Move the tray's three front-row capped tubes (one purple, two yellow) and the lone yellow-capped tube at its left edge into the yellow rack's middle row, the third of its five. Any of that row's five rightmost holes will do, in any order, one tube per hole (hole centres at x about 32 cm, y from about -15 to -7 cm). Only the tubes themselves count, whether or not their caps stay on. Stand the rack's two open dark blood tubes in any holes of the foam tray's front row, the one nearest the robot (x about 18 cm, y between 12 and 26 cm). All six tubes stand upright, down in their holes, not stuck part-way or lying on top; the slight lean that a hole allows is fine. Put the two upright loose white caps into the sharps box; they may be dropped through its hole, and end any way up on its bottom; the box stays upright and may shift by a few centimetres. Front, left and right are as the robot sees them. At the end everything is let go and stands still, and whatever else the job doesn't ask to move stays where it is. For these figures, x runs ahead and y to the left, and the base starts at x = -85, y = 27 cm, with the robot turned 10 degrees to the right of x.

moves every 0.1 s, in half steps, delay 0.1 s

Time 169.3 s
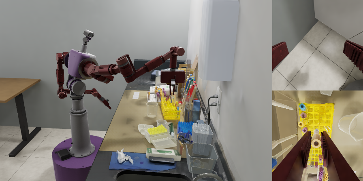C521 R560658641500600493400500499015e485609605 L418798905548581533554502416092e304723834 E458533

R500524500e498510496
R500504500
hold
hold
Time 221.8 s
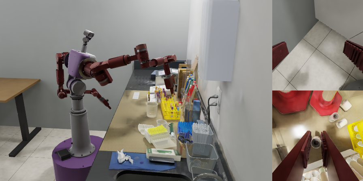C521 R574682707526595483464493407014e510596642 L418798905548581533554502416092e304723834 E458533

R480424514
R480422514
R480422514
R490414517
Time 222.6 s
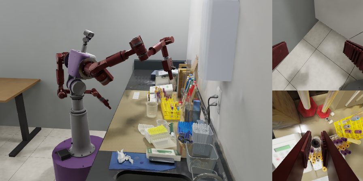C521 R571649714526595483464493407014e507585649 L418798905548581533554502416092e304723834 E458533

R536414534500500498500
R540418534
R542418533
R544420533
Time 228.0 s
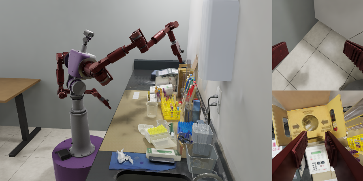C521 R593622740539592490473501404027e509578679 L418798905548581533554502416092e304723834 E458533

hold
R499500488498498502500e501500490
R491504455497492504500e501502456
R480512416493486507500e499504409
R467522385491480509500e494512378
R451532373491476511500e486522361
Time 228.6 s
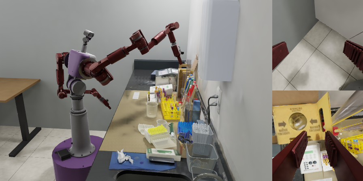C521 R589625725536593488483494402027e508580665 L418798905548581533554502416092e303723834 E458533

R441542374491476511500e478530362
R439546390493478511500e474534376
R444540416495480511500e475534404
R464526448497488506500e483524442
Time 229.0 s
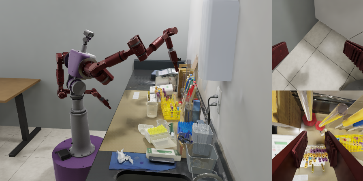C521 R578633704531594489498488401027e505585643 L418798905548581533554502416092e304723834 E458533

R486510480e493510477
R498502496
hold
hold
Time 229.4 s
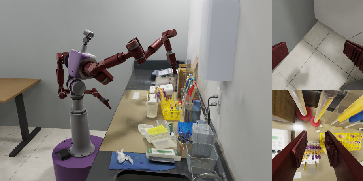C521 R574635698529595489501488401027e503588636 L419798905548581533554502416092e304723834 E458533

hold
R502514502498496502500e502502502
R512552503495486507500e509510505
R520600502489472511500e515518508
R522638495484464518500e522524513
R519658488482460520500e524528517
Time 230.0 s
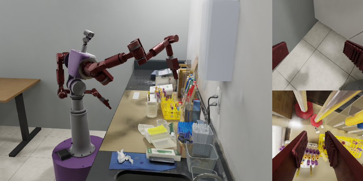C521 R577653698524596486522481404027e505591637 L419798905548581533554502416092e304723834 E458533

R514662480484460520500e524530515
R505650475486464520500e520528514
R499618476490472515500e518522512
R498572484493482509500e509514507
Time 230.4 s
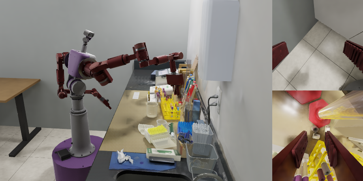C521 R579681694516597482547477415027e509595640 L419798905548581533554502416092e304723834 E458533

R499528494496494502500e504506503
R500506500
hold
hold
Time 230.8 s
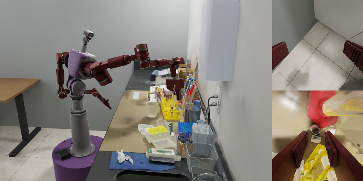C521 R579688693514597480553476418027e510597641 L419798905548581533554502416092e304723834 E458533

hold
R502512502500498502500
R506524503
R504518502
R504516498
R503524496
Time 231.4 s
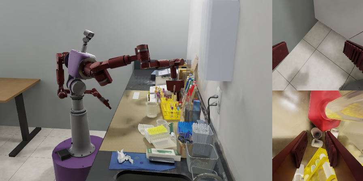C521 R580691693514597481553477418027e511598641 L419798905548581533554502416092e304723834 E458533

R502520498
R500508498
R502504498
R502504500502498500482
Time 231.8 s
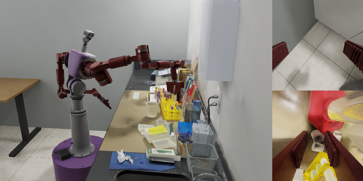C521 R580693693514597481553477419027e511599641 L419798905548581533554502416092e304723834 E458533

R500502500502498500482
R500500500500500500492
R500500500500500500492
R500500500500500500492
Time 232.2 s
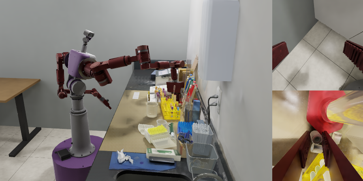C521 R581694693514597482553477419017e511599641 L419798905548581533554502416092e304723834 E458533

R497474504
R493448511
R490426515
R488416518
R488412520
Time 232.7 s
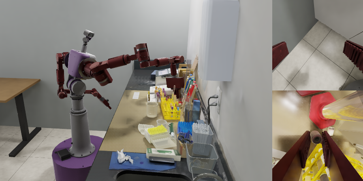C521 R579683695514597481553477419017e510596641 L419798905548581533554502416092e304723834 E458533

R488414520
R488414518
R488412518
R488412520
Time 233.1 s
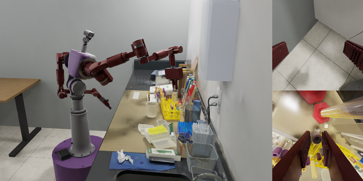C521 R576662699514597481553477419017e507589644 L419798905548581533554502416092e304723834 E458533

R488414520
R503416524502500496490
R516416530503500492490
R526420535505500491490
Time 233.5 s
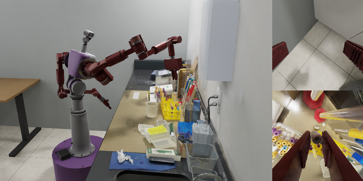C521 R576647703516597482553477418017e506583648 L419798905548581533554502416092e304723834 E458533

R533424536505500491490
R537426538503502494490
R537426538503502494490
R537426540503500494490
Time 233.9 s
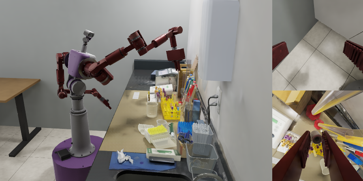C521 R583630711521597486551476417017e506578659 L419798905548581533554502416092e304723834 E458533

R539428540503500494490
R521460524
R503490508
hold
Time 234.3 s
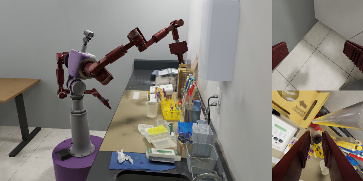C521 R589618717525596488550476417017e506574670 L418798905548581533554502416092e304723834 E458533

hold
hold
R522518530502502496490e509508525
R566560597506504485490e523528572
R590594646510504479490e531546603
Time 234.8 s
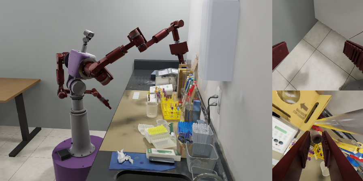C521 R593622721527595488548476416017e507576674 L419798905548581533554502416092e304723834 E458533

R570584622508502483490e525542586
R527542557503500494490e511520537
R505508511
hold
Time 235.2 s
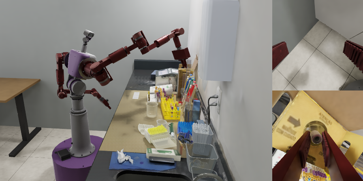C521 R604635743536593492546475415017e511582688 L418798905548581533554502416092e303723834 E458533

hold
hold
hold
R500500500500500500514
R500500500500500500511
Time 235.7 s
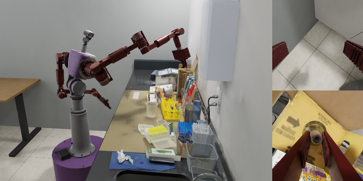C521 R604635742536593492546475415021e511582688 L418798905548581533554502416092e304723834 E458533

R482478502
R464456504
R438442507
R421436509
